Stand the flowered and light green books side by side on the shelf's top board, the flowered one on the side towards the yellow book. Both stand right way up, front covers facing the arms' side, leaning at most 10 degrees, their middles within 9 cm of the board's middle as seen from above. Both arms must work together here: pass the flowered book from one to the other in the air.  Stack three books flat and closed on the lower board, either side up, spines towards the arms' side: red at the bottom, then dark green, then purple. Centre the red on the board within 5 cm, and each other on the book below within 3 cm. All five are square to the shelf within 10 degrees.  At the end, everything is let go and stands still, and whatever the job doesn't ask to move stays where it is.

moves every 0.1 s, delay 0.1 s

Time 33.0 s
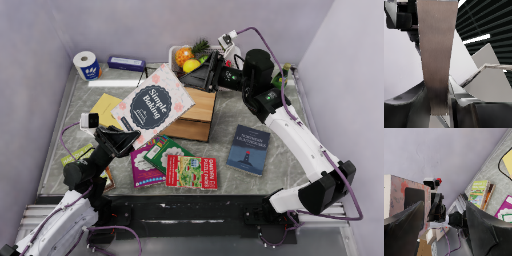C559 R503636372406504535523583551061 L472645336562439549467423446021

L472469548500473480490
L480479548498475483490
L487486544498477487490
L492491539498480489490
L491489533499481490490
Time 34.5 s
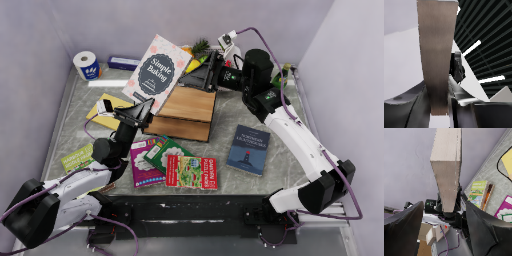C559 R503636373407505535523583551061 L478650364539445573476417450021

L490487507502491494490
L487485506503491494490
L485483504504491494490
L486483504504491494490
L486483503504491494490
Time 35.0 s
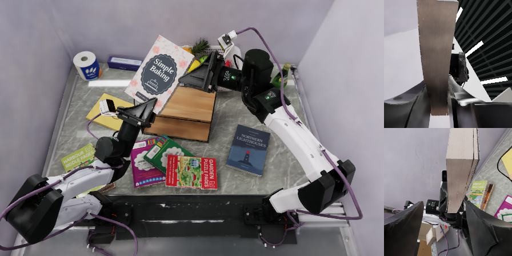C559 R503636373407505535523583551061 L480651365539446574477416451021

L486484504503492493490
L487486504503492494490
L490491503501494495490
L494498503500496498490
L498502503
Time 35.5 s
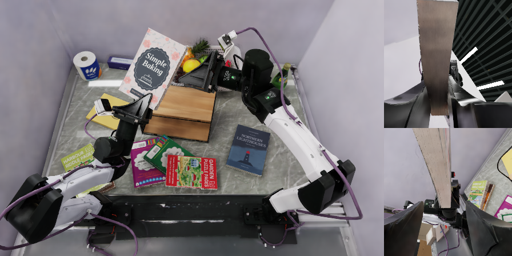C559 R503636373407505535523583551061 L476646366531440574475420446021

L501503502
L502504501
L503504501
L502503501
L502503501
L502503500
L503503500
L503503500
L502502500
L502502500
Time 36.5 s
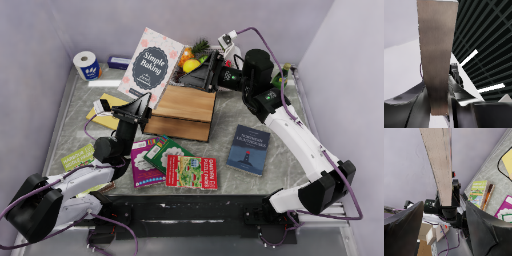C559 R503636372407505535523583551061 L476646366529441575476419446021

L502501499
L501501499
hold
hold
hold
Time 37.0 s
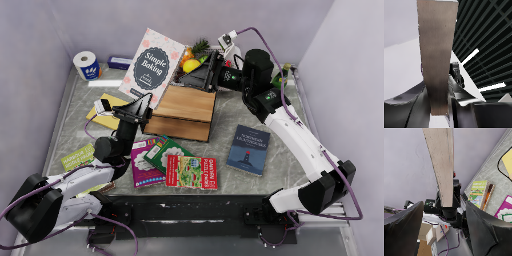C559 R503636372407505535523583551061 L476647366530441575476419446021

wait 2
R491501504
R483501508
R475502511
R473507517
R479512519497502499500
R483511518498503499500
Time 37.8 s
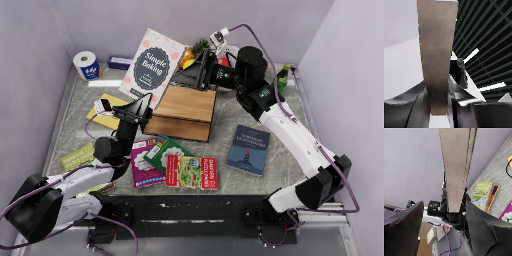C559 R497634372405504532521583552061 L476647366531441575476419446021

R485506516499503500500
R485503514
R485505514
R486507515
R487507515
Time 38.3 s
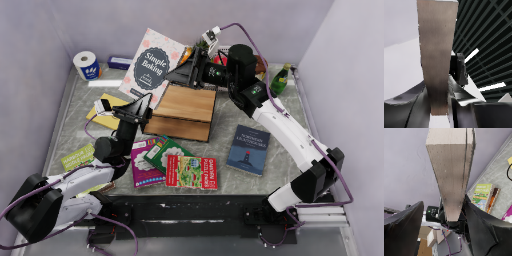C559 R492635374406504533522583552061 L476647366531441575476419446021

R487506514
R487506513
R490506512
R492506511
R495505511
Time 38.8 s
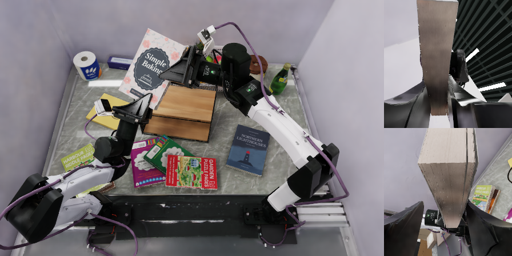C559 R489635375406505533522583551061 L476647366531442575476419446021

R495505510
R495505510
R495506510
R496505509
R497503506
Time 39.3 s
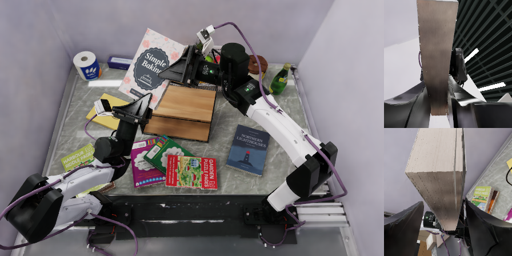C559 R489636377406505534523583551061 L476647366531441575476419446021

R499500502
R501497500
R501497499
R501498499
hold
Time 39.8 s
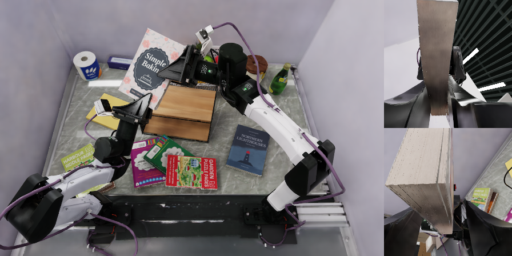C559 R488637378406505535523583551061 L476647366531441575476419446021

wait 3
R501500499500500500460
R501500499500500500460
R501500499500500500460
R501500499500500500476
R501500499500500500479
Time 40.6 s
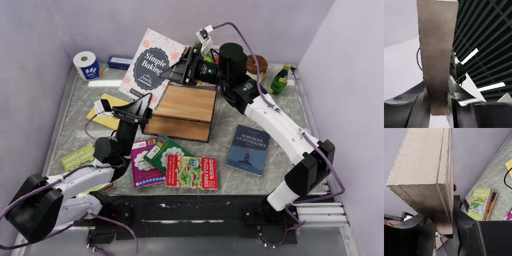C559 R488637378406505535523583551021 L476647366530441575476419446021

R501500499500500500480
R500500499500500500480
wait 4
R501500499 L496508491499500500536
R501499499 L493515482499500500536
R501499498502499500490 L489523474499500500533
R501495498505499501490 L490530475497499502500
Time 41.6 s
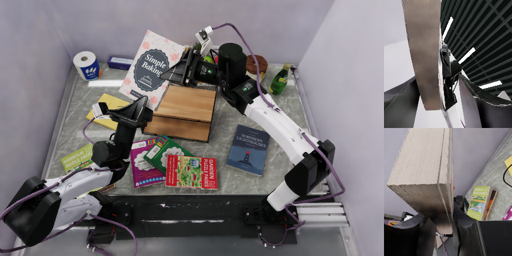C559 R488638378406507535524584549021 L474647362530438573473421444055

R501500500512496498490 L491535489494497507500
R501506501519494495490 L491535501492496512500
R502515504526492492490 L493541514488497519500
R502522506528491490490 L498554524483499527500
R503529510529490489490 L503568527477503532500
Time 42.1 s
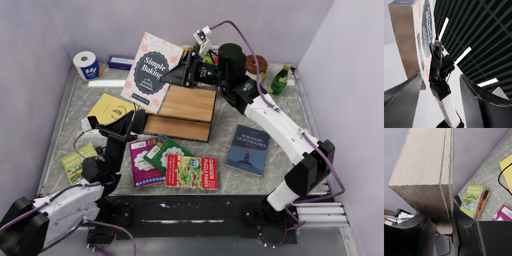C559 R488640377405507531526576560021 L466651354528437572476423441056

R504531513530491489490 L507579526473507535500
R503525512523493492490 L511571521474508527500
R502525511523493492490 L505572516473507526500
R501524511524492492490 L497573513473506527500
R501519510520493494490 L494565512476504523500
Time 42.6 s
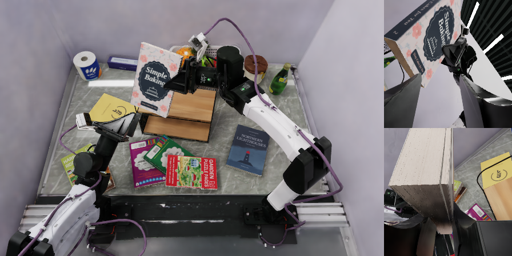C559 R489649379404512526528554579021 L463662359544456579499413451056

R500523512520493493490 L488563508478502523500
R500526514521493493490 L488561502478504524500
R499524512519494494490 L487556503480503521500
R498526513519494493490 L481554500480501521500
R496525514519494493490 L482552494481503521500
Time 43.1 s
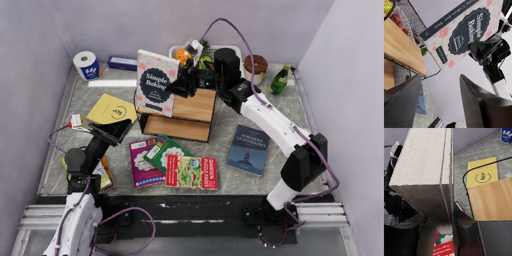C559 R489656382404516522527535590021 L455676361548479585523409465056

R495521513518493494490 L483547491483503520500
R493522512517493495490 L477547490483502519500
R491521511516493495490 L477549487482503518500
R489519510516493496490 L473549484482502517500
R488517509515493496490 L471547482483500515500
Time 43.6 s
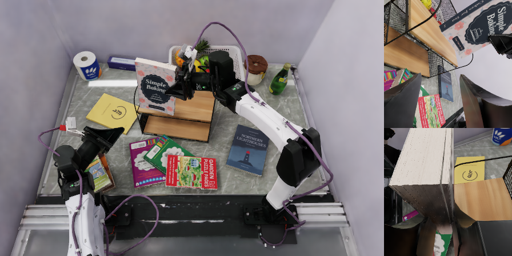C559 R488664386404521521525517595021 L444688359546502589546414478056

R487515508514494497490 L473546480484500513500
R486511506513494498490 L476543480484500510500
R488504503511494499490 L475541479484499507500
R491499503509496501490 L475538478485498505500
R494495504507497502490 L484530481488499502500
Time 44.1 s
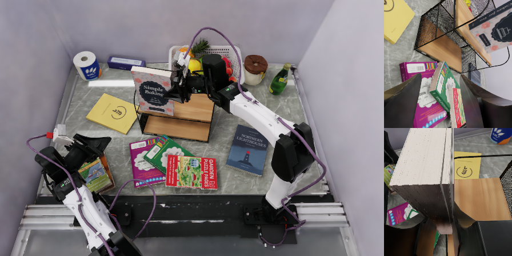C559 R485671388405524519521507597021 L429699356535521591563422494056

R495493503506497502490 L486529478489498501500
R495493503506497502490 L486527476490498501500
R495493503506498502490 L489521480491498499500
R495492503505498502490 L488521477490497498500
R496491502504498503490 L491522474490498498500
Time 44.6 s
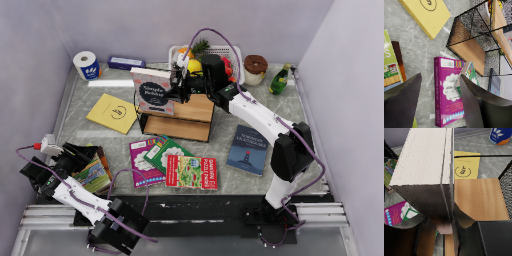C559 R485672388405525519520505598021 L417708350522534592569428510056

R497490501504498503490 L494516478492498498500
R498491499503498502490 L493518474491497497500
R499494499 L495519471490497497500
R500497499 L497514474491497497500
L494514471491496496500
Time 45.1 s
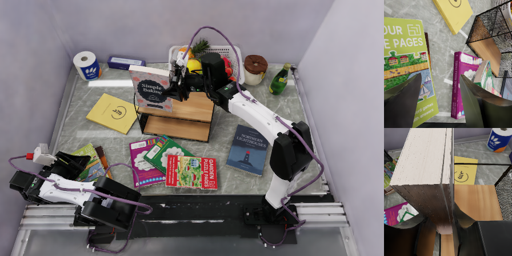C559 R484669389404522518519501598021 L408715343511543590570433523056

R500503499 L496514469491496495500
R501504499 L498510473492496494500
R501503500 L495508480495497494500
R501503500 L496506488497499493500
R501503500 L498504492499499492500
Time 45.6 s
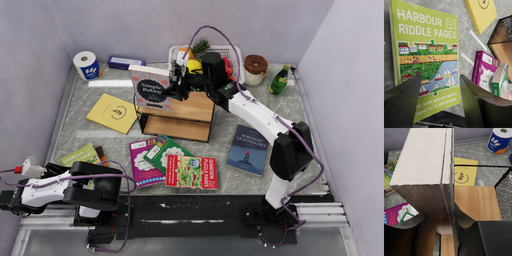C559 R484669389404521518518501598021 L399720334502551586569437536056

R501503500 L495504494500499492500
R500503500 L496504497500500493500
R500503500 L495504499501500493500
R501503500 L497503499501500493500
R500503500 L502504500501500492500
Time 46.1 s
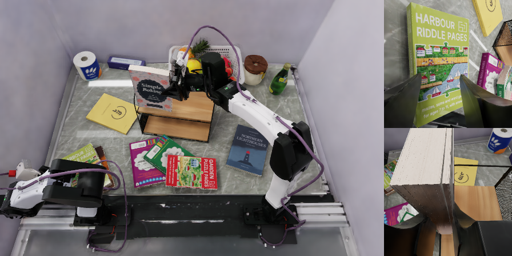C559 R484669389404522518518501598021 L394723333502552585568437537056

R500502500 L507505500501500491500
L510506500501500491500
L512507500501500490500
L514509500501500489500
L517509500501500488500
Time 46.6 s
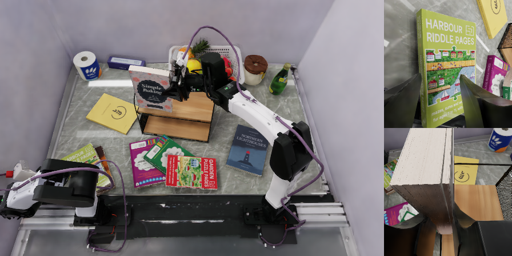C559 R484669389404522517518501598021 L390725333501552585569438537056

L519507500501500487500
L519504500501500488500
L519502500501500488500
L519502500501500488500
L520502500501500488500
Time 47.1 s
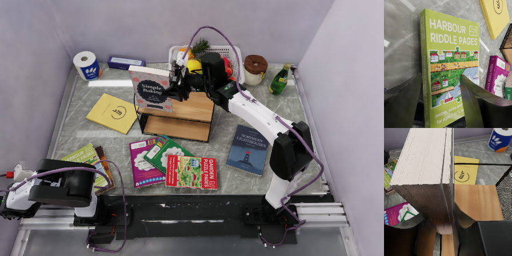C559 R484669389404522517518501598021 L390726333501552585569438537056

L518502500501500489500
L516500500501500490500
L513498500501500493500
L509498500501500495500
L506498501501500497500
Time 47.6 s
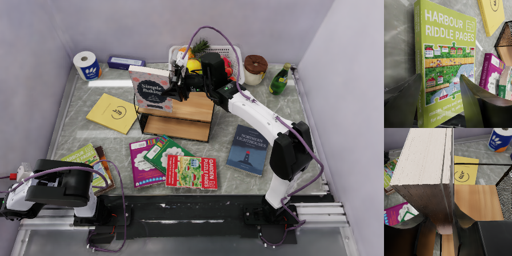C559 R484669389404522517518501598021 L393727332505552586564433537056

L503498501
hold
hold
hold
hold
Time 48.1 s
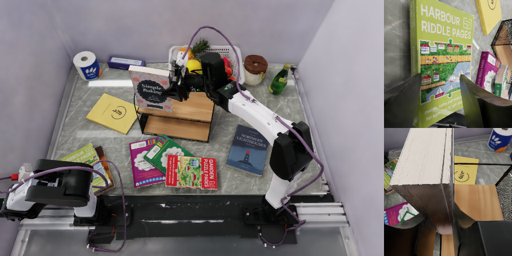C559 R484669389404522518518501598021 L395727332506551586562431537056

hold
hold
hold
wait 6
R501503507499499501490
R503506514
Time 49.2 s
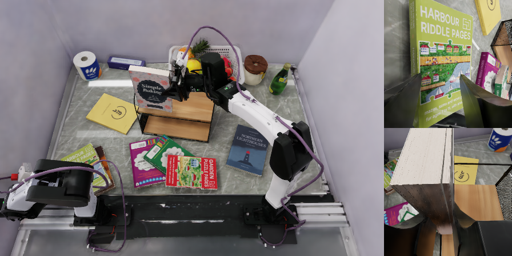C559 R484669389404522518518501598021 L394727333506551586562431537056

R504507520
R504503521
R506496521502500503490
R506490515503499503490
R505491511503499503490
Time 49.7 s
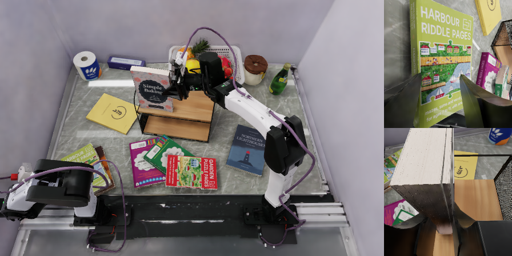C559 R484675394405525517519505598021 L394727333505551586563431537056

R504494508503498503490
R504497508503499503490
R504497507503499503490
R504499506503499502490
R504501504
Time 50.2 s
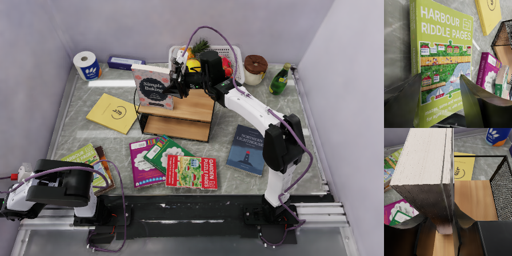C559 R484675397404523518519504598021 L394727333505551586563431537056

R504503503
R505503503
R505503503
R505504502
R505504502
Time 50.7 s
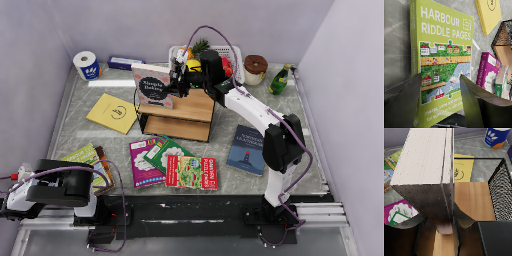C559 R484675397404523518519503598021 L394727333505551586563431537056

R505504502
R505505502
R503505501
R501503500
hold
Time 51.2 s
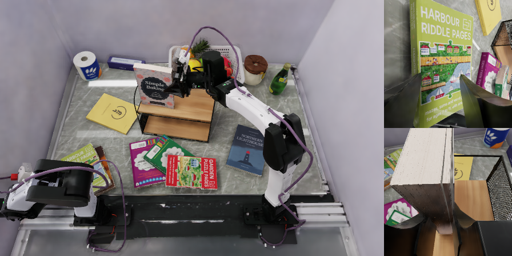C559 R485676398404522517518503598021 L394727333505551586563431537056

hold
hold
hold
R500500500499500500534
R500499500499500500534
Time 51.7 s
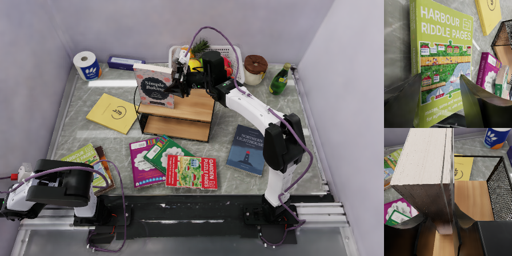C559 R485676398404521517518502598022 L394727333505551586563431537056

R504498499499500500531
R509501498496501498500
R520500496495502497500
R530498495495502497500
R536496490495502496500
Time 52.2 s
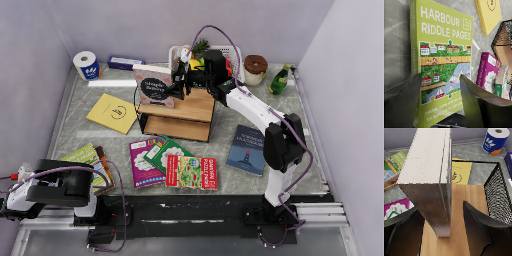C559 R486674398403518516517500599054 L394727333505551586563431537056

R538494484495501496500
R530504470494501493500
R522517459492501489500
R515526458490501488500
R502532462491500487500
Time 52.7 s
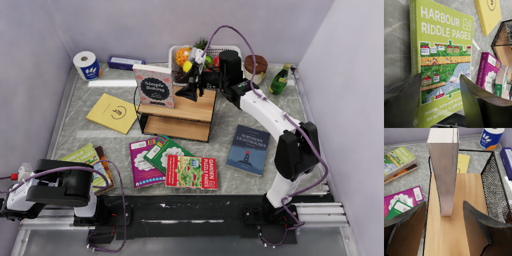C559 R497671393404520518518498598054 L394727333505551586563431537056

R489537463492500486500
R481542463492499485500
R476541466492499486500
R474536472494499487500
R471535478494499488500
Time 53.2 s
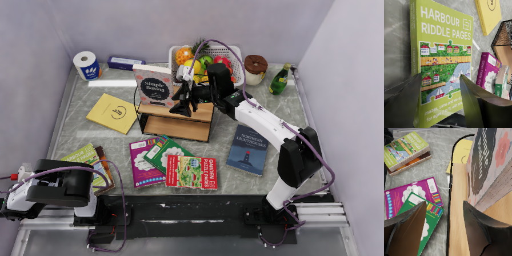C559 R490679381405529512512499599054 L394727333505551586563431537056

R477534485494500489500
R475536488494499489500
R472531490495499490500
R466526487497497491500
R471521488497498492500
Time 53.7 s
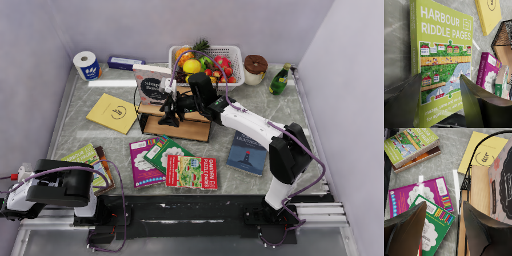C559 R478688375407536505506501600054 L394727333505551586563431537056

R471523487497498493500
R471524488497499493500
R465526487498498493500
R471523488498498493500
R471523488498498494500
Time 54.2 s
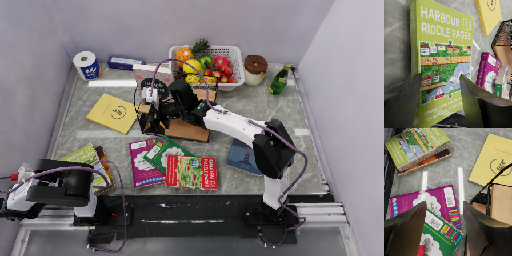C559 R465695369408539498498501600054 L394727333505551586563431537056

R471523489498498494500
R466524488498497494500
R471523487498498494500
R472526486498498494500
R472526487499498495500
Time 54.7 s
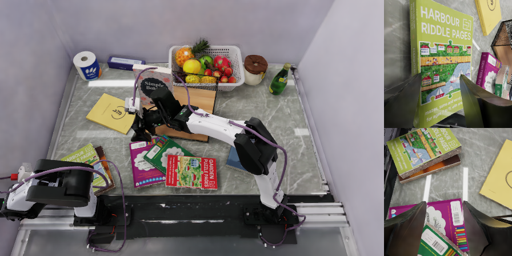C559 R453702365409541491491502600054 L394727333505551586563431537056

R465526488499498496500
R471523489499499496500
R471526487499498496500
R471525487499499496500
R465525488500498498500
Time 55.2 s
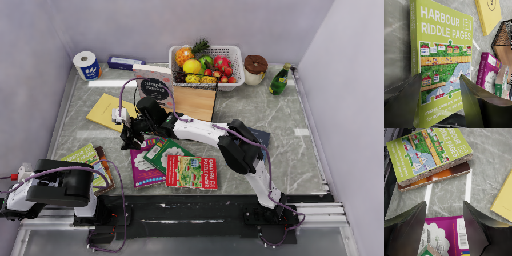C559 R441710361410541486485501599054 L394727333505551586563431537056

R472523489499499497500
R474526486499499497500
R477525487499500497500
R475521488
R477521488499501497500
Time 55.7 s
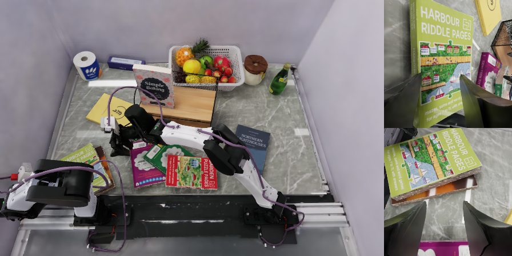C559 R430717357410539482480499598054 L394727333505551586563431537056

R483518490498501496500
R488517492498502496500
R492517495498503496500
R493517496498503495500
R493518495497503495500
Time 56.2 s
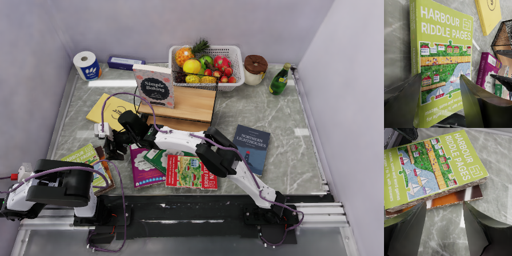C559 R425721355409538481478497598054 L394727333505551586563431537056

R493518494497503495500
R494518494497503494500
R494517494497502495500
R495515495497503495500
R498513495497503494500
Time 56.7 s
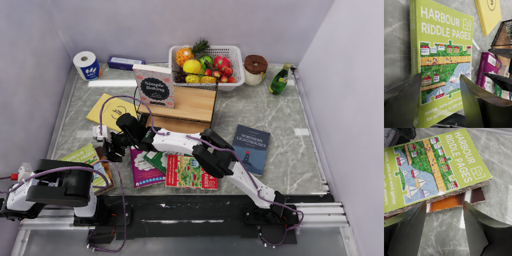C559 R422724354409538481478497597054 L394727333505551586563431537056

R499511495497503494500
R499510495497503494500
R499510495497503494500
R499510496497503494500
R501511495497502494500
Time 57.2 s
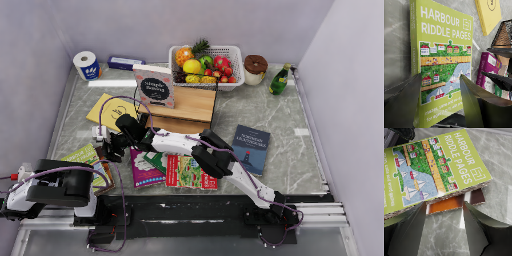C559 R421724354409538481479497598054 L394727333505551586563431537056

R503512496497502494500
R504511498497501495500
R503507500498501497500
R502503501
hold
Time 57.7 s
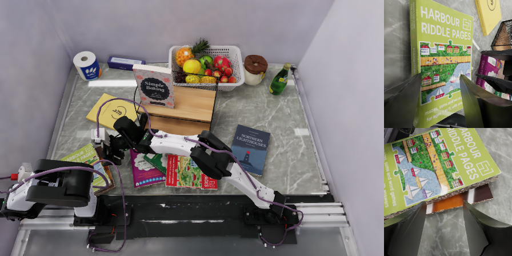C559 R422728352411542482480501598054 L394727333505551586563431537056

R500497502
R500497502
R500497502
R500496501
R499497501
R499497500
R499497500
R499497500
R498504501501499501460 L496508501500499502532
R497510502501499501460 L493516503500499504532
R495516503501500501460 L495521505500498502523
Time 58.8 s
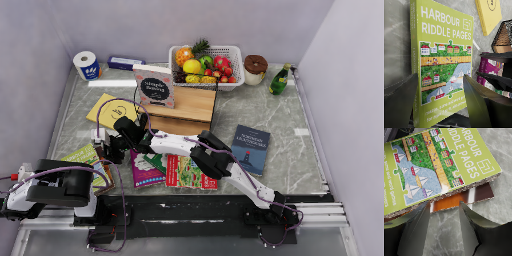C559 R422728352411542482481501598029 L394727333505551586563431537076

R494522503501500500484 L496521506
R492520499501500500491 L500513508500499500500
R489515497 L503507509
R485506494 L501502507
R480500491 L500500504500500502500
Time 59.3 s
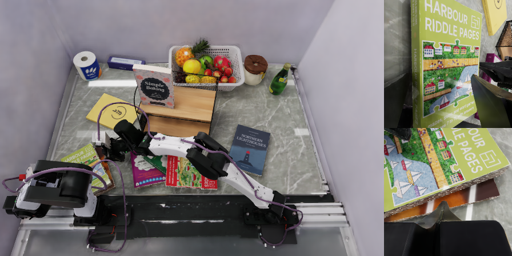C559 R420735353412543482481502598000 L397733335506551586561430537087

R482499488 L496499501
R485502487 L496500501
R493507489 L497500500
R496509490498500497500 L499499501500500499500
R498509489498499497500 L502496502501500497500
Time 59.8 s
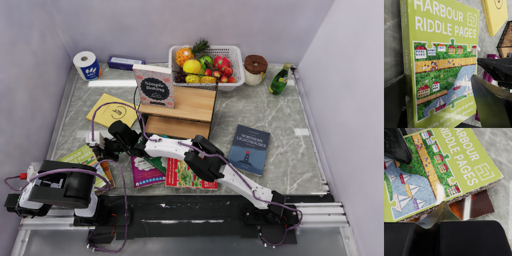C559 R415733353410540484482498598000 L397733336505551586562431538088

R498509489498499497500 L505492502502500496500
R498509489498499498500 L507487503503500494500
R498509489 L509481503504500492500
R499509490 L510474504506500490500
R501509490 L513469505507501487500
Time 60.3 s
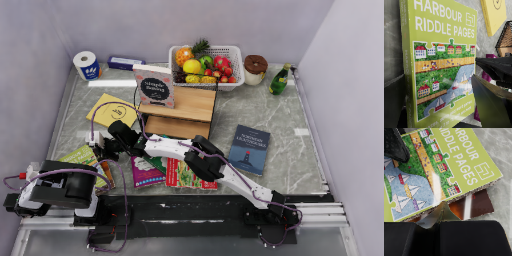C559 R415733353410541484483499598000 L397732336505551586562431538088

R502509491 L515464506510501484500
R503509492499498498500 L517461507512501482500
R503509491499497498500 L518466508512500483500
R504508492499497498500 L516467509513499483500
R505508492499497499500 L515468510513499483500
